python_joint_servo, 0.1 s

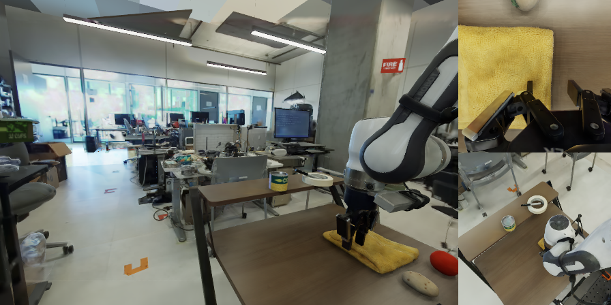R joints -1 41 1 -119 -2 160 1, 564 7 38, 0 1 -100, -2 100 1, 54. Camera 267 526 368, 90 -39 -17, -39 -92 3
arm.servo_j([-0.014, 0.710, 0.013, -2.085, -0.037, 2.801, 0.014])
arm.gripper.move(0.054)

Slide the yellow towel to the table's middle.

arm.servo_j([-0.003, 0.749, 0.003, -2.047, -0.039, 2.805, 0.033])
